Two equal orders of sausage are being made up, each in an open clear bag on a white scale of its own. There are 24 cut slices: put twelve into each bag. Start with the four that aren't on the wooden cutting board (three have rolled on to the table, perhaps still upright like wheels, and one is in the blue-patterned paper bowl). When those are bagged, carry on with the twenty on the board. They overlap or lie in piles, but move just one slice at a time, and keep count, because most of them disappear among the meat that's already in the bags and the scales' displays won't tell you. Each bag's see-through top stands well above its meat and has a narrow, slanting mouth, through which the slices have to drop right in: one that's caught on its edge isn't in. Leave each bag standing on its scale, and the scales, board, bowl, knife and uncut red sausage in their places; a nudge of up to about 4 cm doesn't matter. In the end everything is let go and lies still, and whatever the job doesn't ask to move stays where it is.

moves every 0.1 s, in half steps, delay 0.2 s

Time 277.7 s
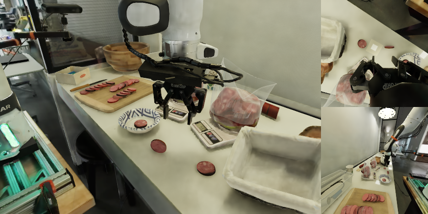C528 R506582369497600499409498542068e423436377

R464522508503502493500
R506498505503500493500
R522488499500500493500
R519488496500500493500
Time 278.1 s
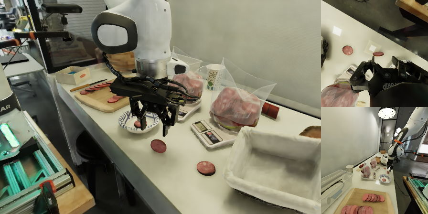C528 R492590370497600500410498543068e421435377

R514492495
R508494494
R507494495
R507494495
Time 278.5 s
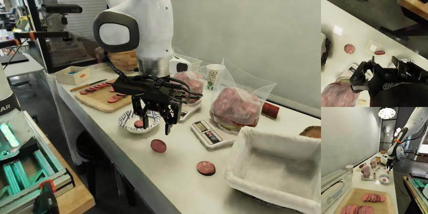C528 R494589370498600500410499543068e421435377

R505494494
R504496495
R499496496
R498498497
R496498501
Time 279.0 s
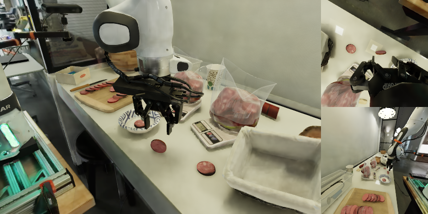C528 R495589370500600500410500543068e421435377

R496498501
R496498501
R496498501
R496498501
R496498501
R496498501
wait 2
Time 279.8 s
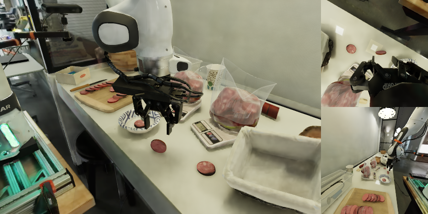C528 R495589370500600500410500543068e421435376

hold
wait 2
R502524496500498500500
R501548492500496500500
R501568492
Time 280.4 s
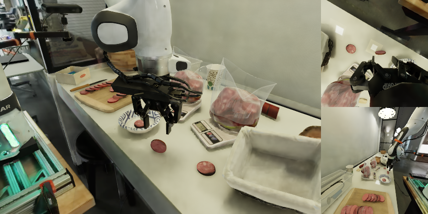C528 R494588370500600500410500543068e421435376

R502584489500496503500
R504582492
R508574497
R516558501
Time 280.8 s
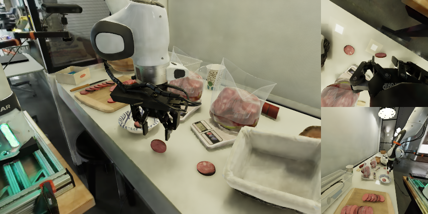C528 R493594368501600500409501541068e425437377

R519544506
R519532506
R517524507
R515520507
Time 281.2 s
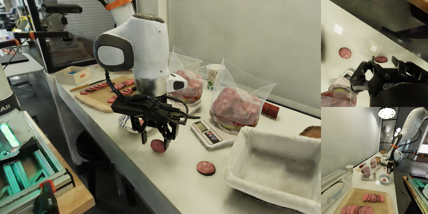C528 R493601367500600499408501540068e431441379

R515518507
R513518505
R511516505
R507514503
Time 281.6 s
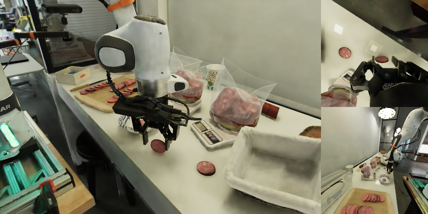C528 R493601368500600500408501540068e432442379

R504510502
hold
hold
R500496500
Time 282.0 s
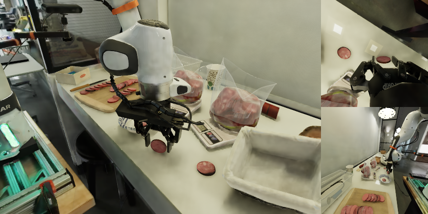C528 R495604368500600500409500540068e434444380

R497494500
R497494500
R497494500
R497494500
R497494500
R497494500
R497494500
R496494501
R496496501
R494498499
R493498500
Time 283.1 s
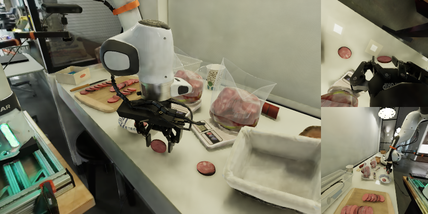C528 R495604368500600500409500540068e434444380

R493500500
R494500499
hold
hold
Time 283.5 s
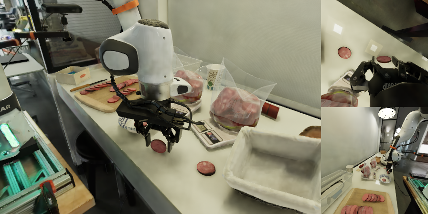C528 R495603368500600500409500541068e434443379

hold
hold
R500500500500500500460
R500500500500500500460
R500484500500500500460
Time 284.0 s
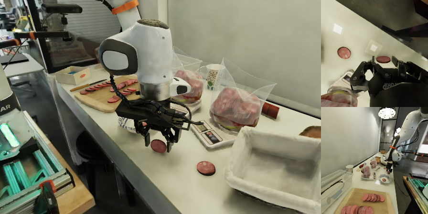C528 R494603368500600500409500541066e434443379

R500466500500500500460
R513432505500500500460
R526400513500500500460
R550396526500502500460
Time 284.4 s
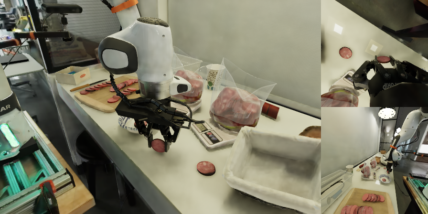C528 R495601367500600500408500540050e432442379

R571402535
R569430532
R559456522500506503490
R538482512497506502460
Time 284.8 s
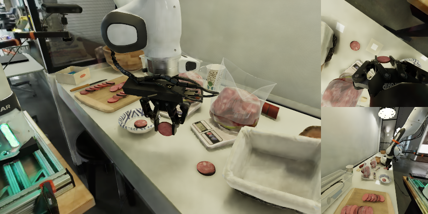C528 R502587370501600501408501538049e424437377

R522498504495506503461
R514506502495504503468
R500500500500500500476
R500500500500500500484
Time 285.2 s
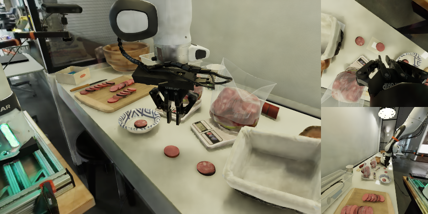C528 R506582372502600502408501539021e422436376

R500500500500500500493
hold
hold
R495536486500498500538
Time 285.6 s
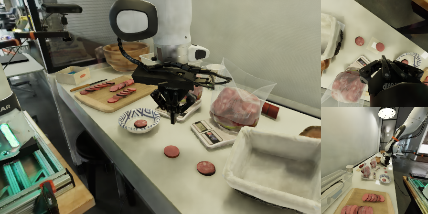C528 R506582372502600502408501539000e422436376

R490572473498498501538
R490596468497494502540
R496612466492492503540
R505582482491492501540
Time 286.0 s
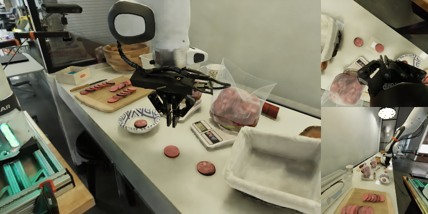C528 R505584371501600504408500538014e423436376

R514544500493494500535
R523518508496498498526
R527504510498498497516
R525504507498500497507
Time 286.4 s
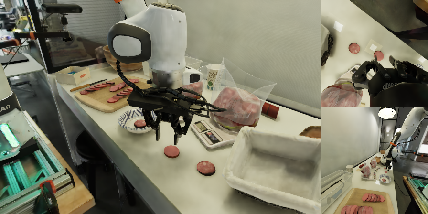C528 R501595367498600501406498535057e430441378

R520506508
R517508507
R516508506
R513508505
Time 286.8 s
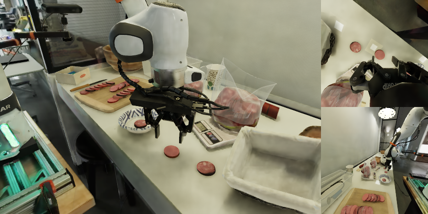C528 R503595367499600501406499535069e430441379

R510510503
R508510501
R504510499
R502506499
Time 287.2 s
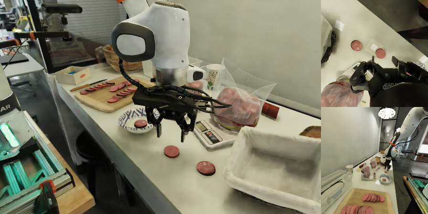C528 R504595368500600501406500534069e431441379

hold
hold
R500496500
R500496500
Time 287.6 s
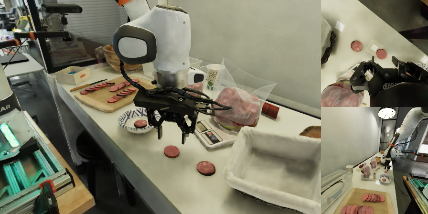C528 R504596368500600499406500535069e432442380

R498496501
R498496501
R498496501
R498496501
R498496501
R498496501
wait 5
R496500501
R496500501
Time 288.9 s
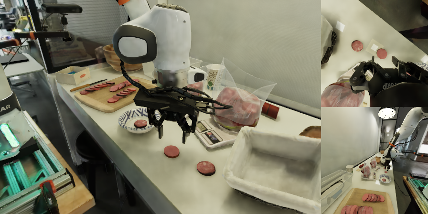C528 R505596368500600500406500535069e432442380

R494500499
R494522499
R494538499
R494550499
R498554494
R503554490
R506548491
R510540490
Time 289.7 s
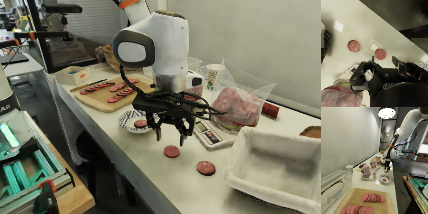C528 R503600369499600500407499536069e434444380

R513536491
R516532491
R517530493
R517528493
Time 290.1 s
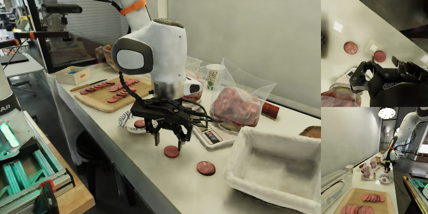C528 R502603369499600500407499536069e437446380

R517528493
R517526493
R516524491
R516524491
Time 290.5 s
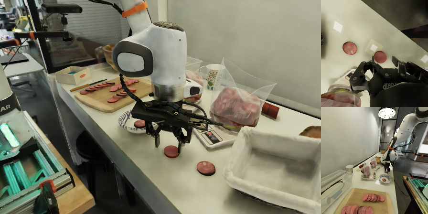C528 R502605369499600500407499536069e438447380

R516524491
R514524492
R514522492
R514520492
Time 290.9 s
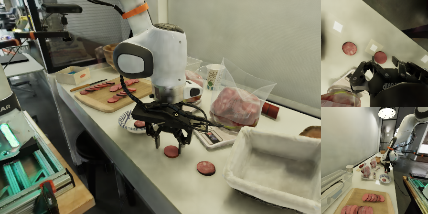C528 R502606369499600500407499536069e439447380

R514518492
R517518493
R514516492
R511514495
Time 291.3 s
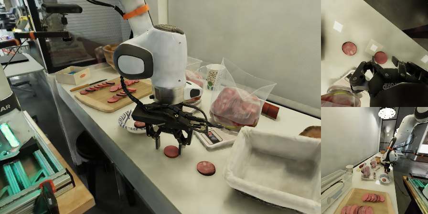C528 R503607368499600500407500536069e439448380

R505508497
R500506500
R497506500
R496506501
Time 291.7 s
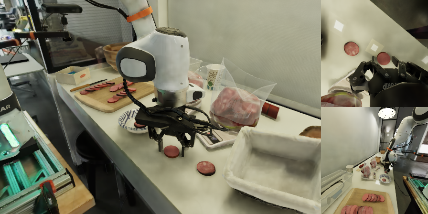C528 R505608368500600500406500535069e441449380

R496496501
R496486501
R496486501
R496488501
R496488501
R496488501
R494488499
R494488499
R493488500
R494488502
R492488503
R492490503
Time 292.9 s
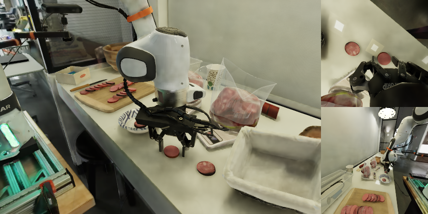C528 R505608367501600500406501535069e441449380

R491492501
R491496501
R490498500
R493500500
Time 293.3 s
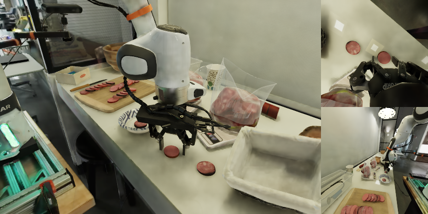C528 R505606368500600500406500534069e440449381

R496502501
hold
hold
hold
